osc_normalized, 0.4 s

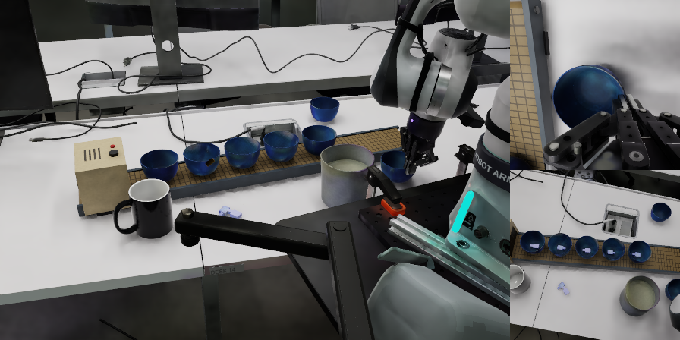R 383 -155 53, 17 -1 -99, -98 6 -17, 4. Camera -384 528 667, 79 -30 -54, -36 -93 0

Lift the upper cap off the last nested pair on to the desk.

[0.006, 0.000, -0.005, 0.002, -0.004, 0.001, 0.31]
